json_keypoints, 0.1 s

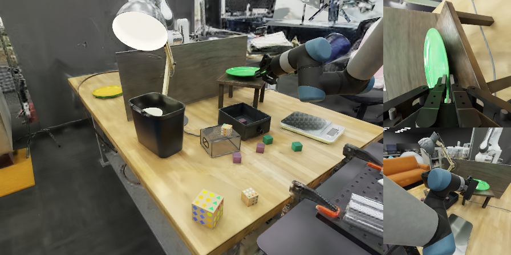R 733 -266 180, 86 -16 -48, -48 9 -87, 4. Camera 136 555 466, 69 -53 -48, -62 -79 -2
{"arm": {"points": [629.8, -246.8, 238.3, 738.7, -266.6, 190.6, 727.4, -264.4, 169.8]}}

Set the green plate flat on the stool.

{"arm": {"points": [630.6, -246.6, 229.1, 743.0, -267.3, 188.1, 725.3, -264.1, 155.1]}}
